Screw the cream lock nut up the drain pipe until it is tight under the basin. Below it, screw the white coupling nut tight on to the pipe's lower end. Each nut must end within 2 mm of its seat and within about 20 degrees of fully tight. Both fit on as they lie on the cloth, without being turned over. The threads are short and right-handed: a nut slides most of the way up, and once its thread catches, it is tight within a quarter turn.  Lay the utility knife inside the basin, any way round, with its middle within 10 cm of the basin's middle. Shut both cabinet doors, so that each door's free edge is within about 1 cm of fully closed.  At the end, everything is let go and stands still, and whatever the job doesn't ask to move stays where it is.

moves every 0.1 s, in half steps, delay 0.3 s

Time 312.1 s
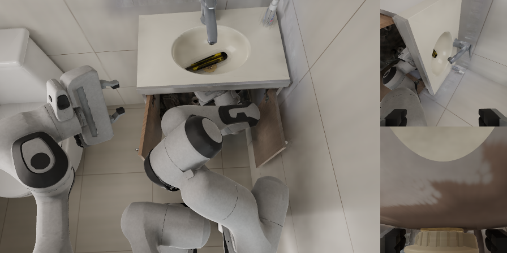C571 R516711388455452575586499551076e493647283 L455641319576534555501415552066e458641179

R500506492498510500500
R503506495498526500500
R505506497498540500500e476492450
R505506497498550500500e478488442
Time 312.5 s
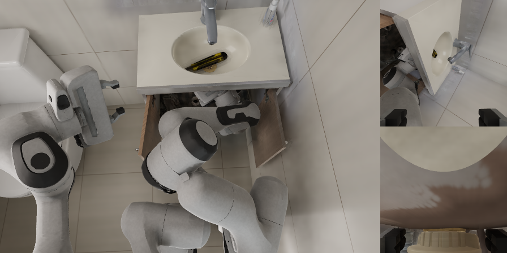C571 R515711387453453575585500553076e490649282 L455641319576534555501415552066e458641179

R501504494498552500500
R503506497498552498500
R508506500497554497500
R513504505496556499500
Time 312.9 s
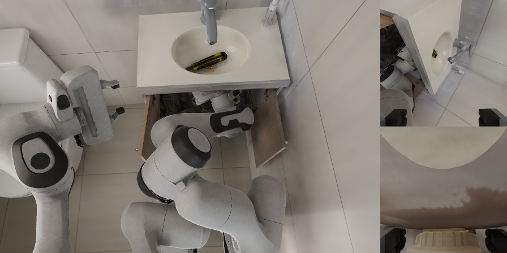C571 R515711387466453581592500539076e487649276 L455641319576534555501415552066e458641179

R511504507496558501500
R509504506496558501500
R505504505496558501500
R503506505494556501500
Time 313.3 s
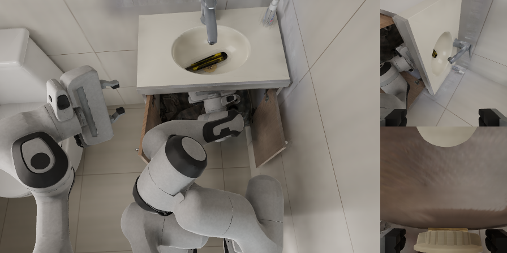C571 R516711386485452587599499517076e485647270 L455641319576534555501415552066e458641179

R503506505493556503500
R503506507493556503500
R502506509491556502500
R504506511491556502500
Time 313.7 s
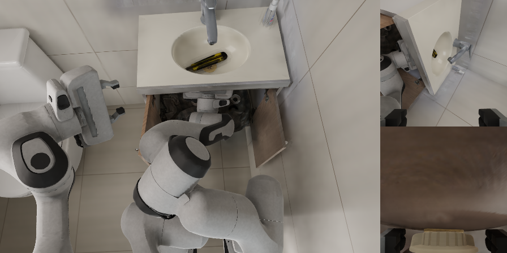C571 R517711386510451587599500488076e487644268 L455641319576534555501415552066e458641179

R505506513491556502500
R507506516491558502500
R508506518491558504500
R510504521491558504500
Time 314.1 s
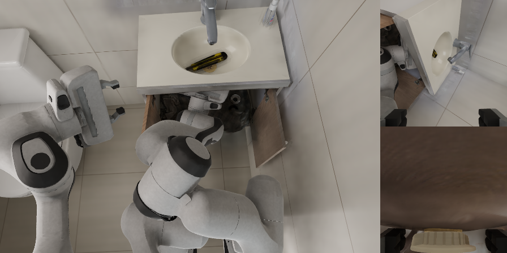C571 R516711384531450581593500464076e487644268 L455641319576534555501415552066e458641179

R510504521491542502500
R508504520494528501500
R509504516494516499500
R509504514497512497500
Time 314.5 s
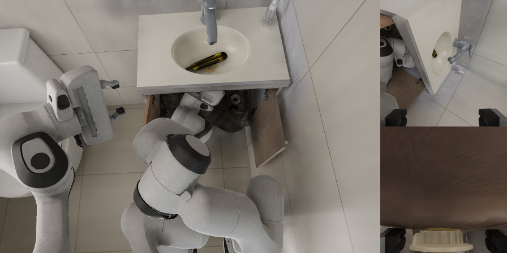C571 R516712384549452573583501445076e487644269 L455641319576534555501415552066e458641179

R508504512497510497500
R508504512497510497500
R506504512496508499500
R503504507496506499500
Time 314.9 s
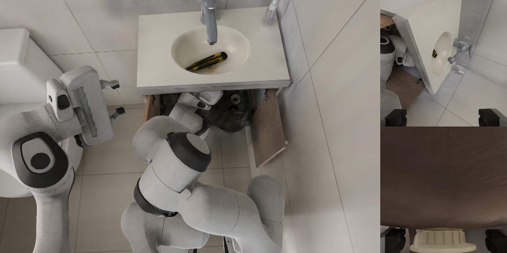C571 R517712385554453570580501440076e488645271 L455641319576534555501415552066e458641179

hold
R497500497
R497498495
R499498496
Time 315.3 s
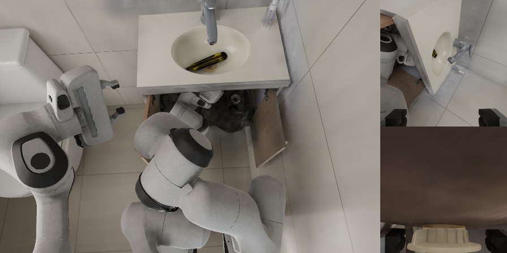C571 R518712387556453569577500437076e488645273 L455641319576534555501415552066e458641179

R501498496
R501496496
R501496496
R501498496
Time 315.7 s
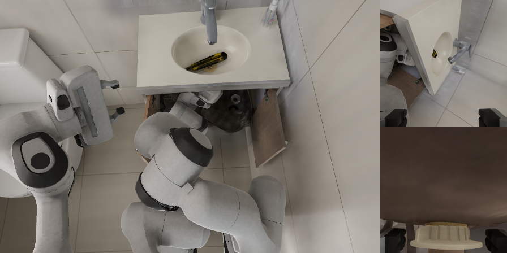C571 R517712387556454569577499437076e489645273 L455641319576534555501415552066e458641179

R501498496
R501500496
R503500497
hold
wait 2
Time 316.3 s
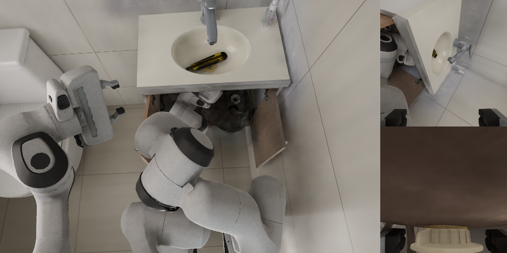C571 R517712387556454569577500437076e489644273 L455641319576534555501415552066e458641179

hold
hold
R498500500500498500460
R500500500500500500460
R500500502500500500460
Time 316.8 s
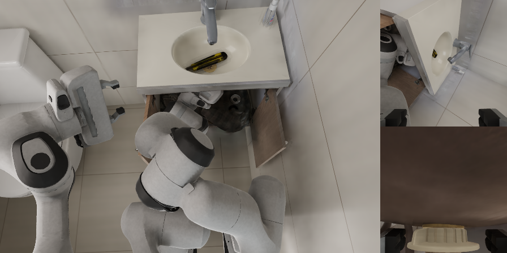C571 R518712386556454569577499437076e489644273 L455641319576534555501415552066e458641179

R504500501500500500460
R504500501500500500460
R504500501500500500460
R504500501
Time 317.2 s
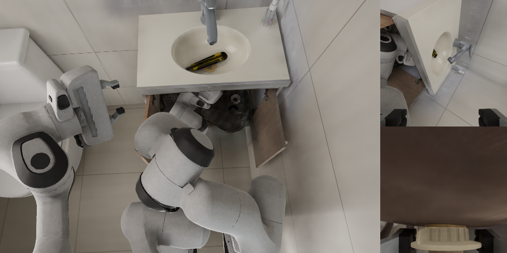C571 R517712387556454569578499437055e489644273 L455641319576534555501415552066e458641179

R504500501
R502500500
R502500500
R502500500
R502500500
R502500500
R502500500
R502500500500488500490
R500500500500476500490
R500500500500466500490
R498500500500460502490
R498500500499458504490
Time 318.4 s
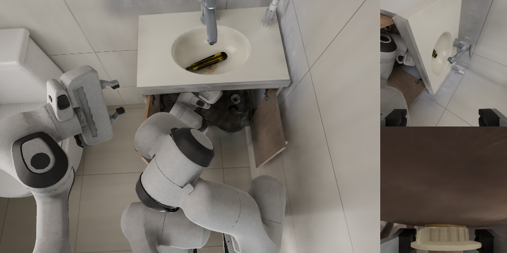C571 R517712387553453571580499439055e489644272 L455641319576534555501415552066e458641179

R498500500499456506490
R498500500499456506490
R498500500497456505490
R498500500497456505490
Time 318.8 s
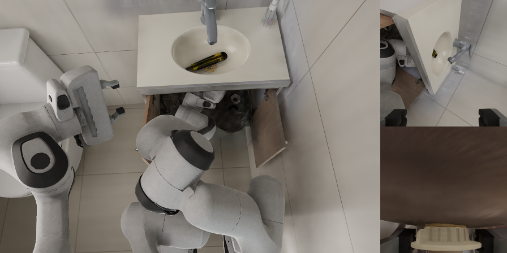C571 R517712387538452579590498456055e489643271 L455641319576534555501415552066e458641179

R498500500499456506490
R498500500499456504490
R498500500499456504490
R498500500500456502490
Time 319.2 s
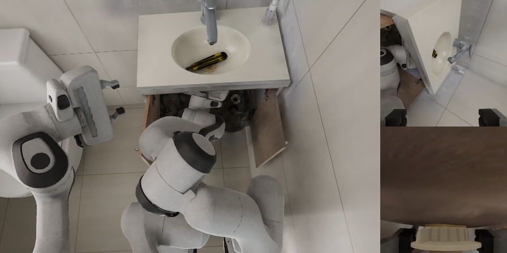C571 R517712387523454585596498473055e490642270 L455641319576534555501415552066e458641179

R498500500502454502490
R498500500502454500490
R498500500504454501490
R498500500504452499490
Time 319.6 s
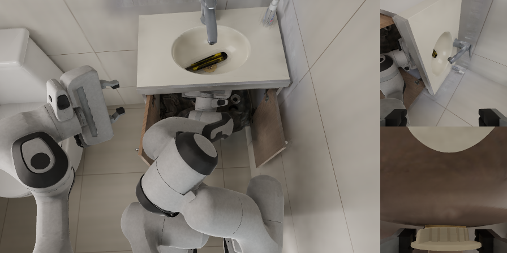C571 R516712387507455589600500492055e490641270 L455641319576534555501415552066e458641179

R497500497504452499490
R497500497504452499490
R498500498504450501490
R500500500500500500490
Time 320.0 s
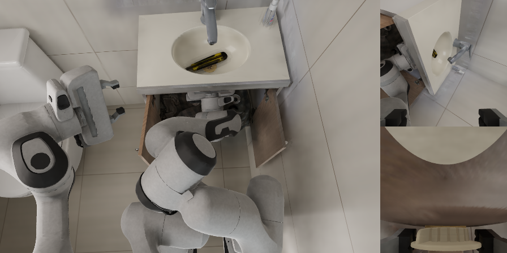C571 R516712387487455589599500515055e489643271 L455641319576534555501415552066e458641179

R500500500500500500490
R498500502
hold
hold
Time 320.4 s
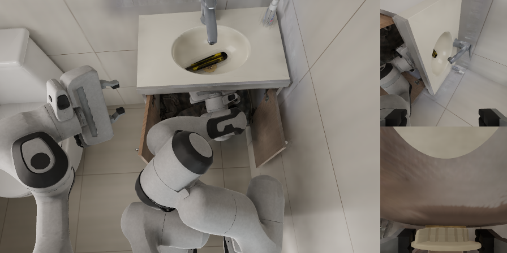C571 R516712387480455587597499522056e488645272 L455641319576534555501415552066e458641179

R498500502500502500523
R498500502500502500523
R498500502500502500522
R494502501
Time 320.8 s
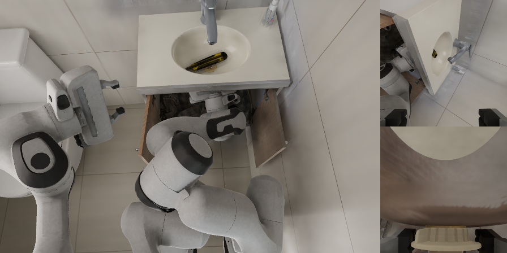C571 R516712387480455587598499522056e488645272 L455641319576534555501415552066e458641179

R491504502
R491504502
R493504503
R497502503
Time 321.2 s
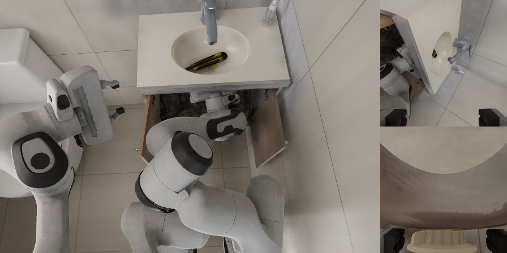C571 R516712387481455587598499521077e488645271 L455641319576534555501415552066e458641179

R497502503
R499502504
R499502504
R499502504
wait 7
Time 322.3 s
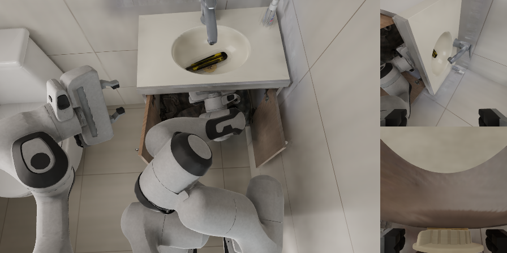C571 R515712387481455587598499521077e488645271 L455641319576534555501415552066e458641179

hold
R504512480
R509522461
R514534436
R521538417
R524540403504498501500
R518526422504496501500
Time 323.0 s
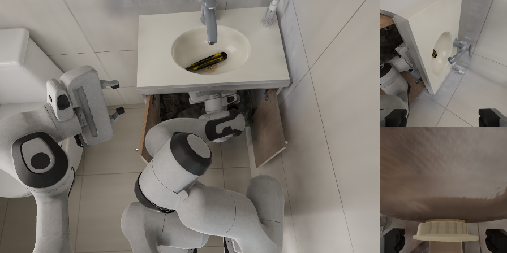C571 R516715384483456588598500519077e487646271 L455641319576534555501415552066e458641179

R527530432508500510500
R538534439512504519500
R546540443515506524500
R553550444517508524500
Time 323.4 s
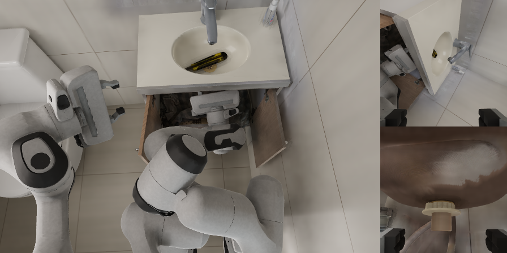C571 R520722374485456588599499516077e485649271 L455641319576534555501415552066e458641179

R557552447519510527500
R550548458519510525500
R548550460521510527500
R530530476516504518500e498546536 Le502500498
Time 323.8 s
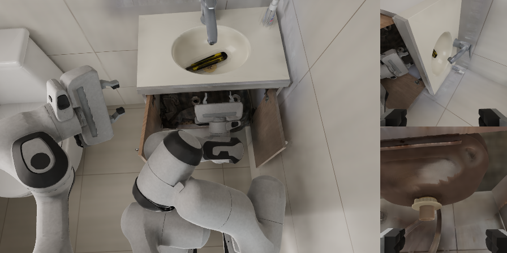C571 R528730365499450586599511507077e484655275 L455641319576534555501415552066e458641179

R533532473518506520500
R532528474518506520500
R540536466521510525500
R544544461523512526500
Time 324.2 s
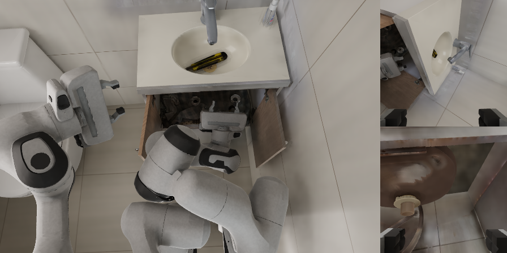C571 R535738360512445583598521499077e483663281 L455641319576534555501415552066e458641179

R541542464521510523500
R542544460523510524500
R544544459525512526500
R537534465524510522500
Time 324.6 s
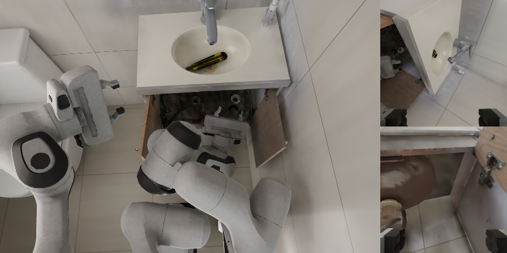C571 R543745354529443577593535491077e484669286 L455641319576534555501415552066e458641179

R536532459525514524500
R537532453527518527500
R524520464522512521500
R521518460521514523500
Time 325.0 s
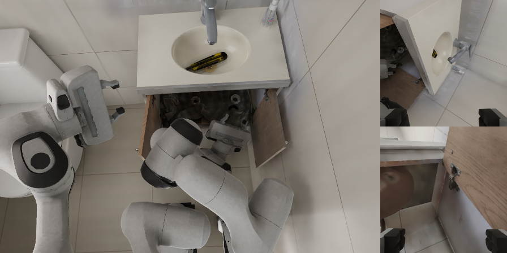C571 R549752347542442570588546485077e485675290 L455641319576534555501415552066e458641179

R523516454523518528500
R521514441526524532500
R519510435527526535500
R511498433527528537500
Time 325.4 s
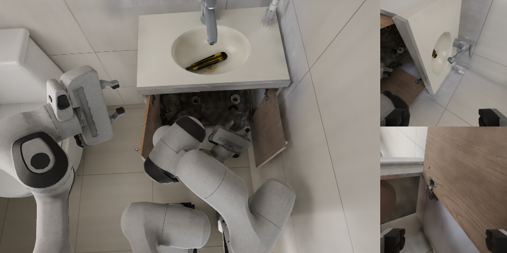C571 R554758340556442559580557480077e487678294 L454641319576534555501415552066e458640179

R503488431527530537500
R493472429527532537500
R486460427526532539500
R480446426524532538500
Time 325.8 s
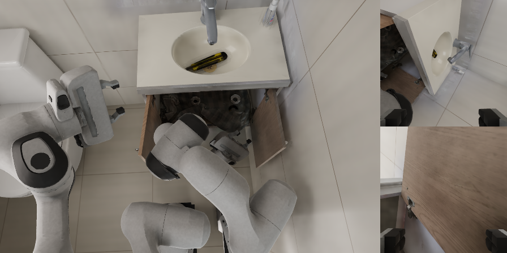C571 R558762328573447542566571475077e489677296 L455641319576534555501415552066e458640179

R476436423525532536500
R486440444519522527500
R484436445519522527500
R483434439519522527500
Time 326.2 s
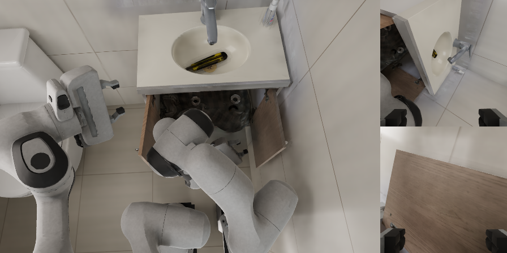C571 R554760315589458518546585473077e492666296 L455641319576534555501415552066e458640179

R486440446518520522500
R480434442518520522500
R477430437519524525500
R482436445518520522500
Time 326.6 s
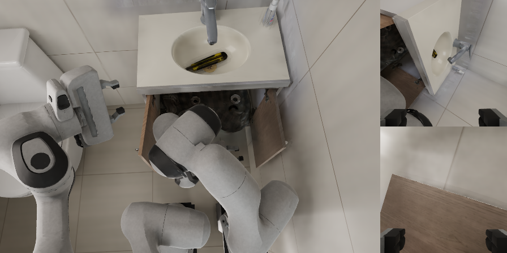C571 R550756307594467505533590473077e495656294 L455641319576534555501415552066e458640179

R480430444519522523500
R481426440521524525500
R487434448518522520500
R485428449519524523500
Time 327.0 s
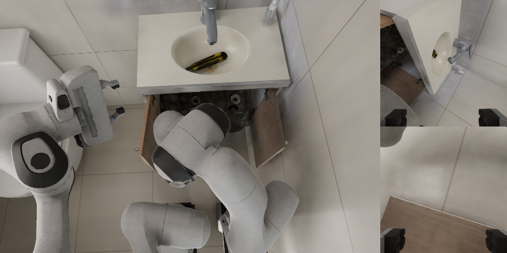C571 R544749299597477490520595475077e500644289 L455641319576534555501415552066e458640179

R483422447521528523500
R491434457518522518500
R489426459522524521500
R487418456522528521500
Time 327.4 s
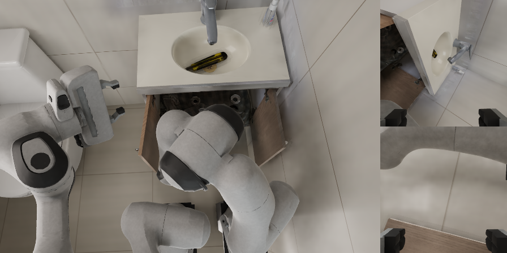C571 R539742291596489475506598479077e507634284 L455641319576534555501415552066e458640179

R496432464519522517500
R495422468519524517500
R492412470521530517500
R490400473523536517500
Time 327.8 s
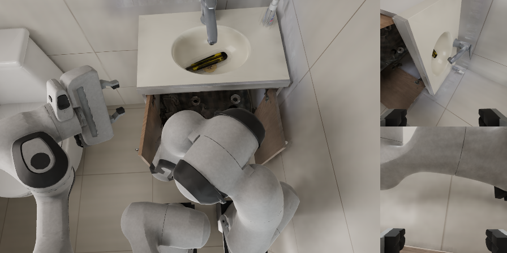C571 R533735286592502461492599486077e515624276 L455641319576534555501415552066e458640179

R488392479524540520500
R490388488524542520500
R493388494524544520500
R493390505524546520500
